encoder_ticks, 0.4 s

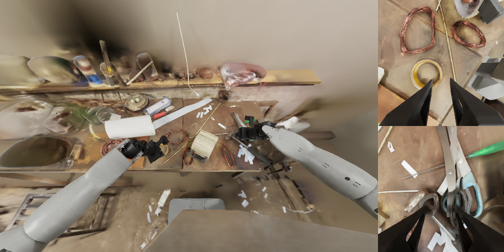R joints -17 -57 42 107 -104 -41 -46, 523 -271 46, 37 14 -92, 1 -99 -15, 59. L joints -9 56 -20 -121 12 54 36, 398 227 66, 23 -35 -91, -84 -55 0, 37. Torso joints -240. Base. Camera 160 62 726, 54 1 -84, 0 -100 -1
1860,1400,2524,3261,869,1586,1521,59,1948,2682,1815,672,2187,2665,2462,37,-240,0,0,2048

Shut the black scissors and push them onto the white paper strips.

1826,1386,2575,3252,868,1613,1537,59,1948,2682,1815,672,2187,2665,2462,36,-240,0,0,2048
